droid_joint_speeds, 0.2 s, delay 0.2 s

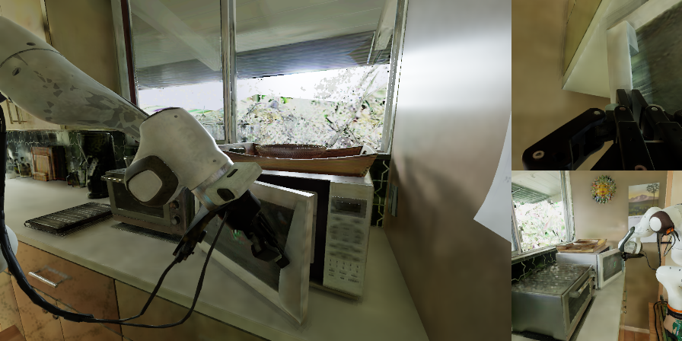R joints 77 16 -123 -142 35 169 -14, 378 -457 176, 34 -51 -79, 87 50 5, 10. Camera 31 -590 422, 86 47 -18, 48 -88 0

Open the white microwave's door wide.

[0.10, 0.35, -0.13, -0.19, 0.06, -0.26, 0.14, 1.00]
